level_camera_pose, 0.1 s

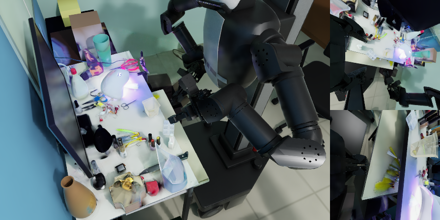R 45 1146 998, -57 72 -38, -56 0 83, 0. L 58 863 696, -37 79 49, 80 0 60, 92. Camera 1047, 0 77 64, 100 0 0
R511787500443572462444500583000 L514716424463579549580500560092

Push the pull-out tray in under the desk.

R499785495440570461445500584000 L515716424463579549580500560092
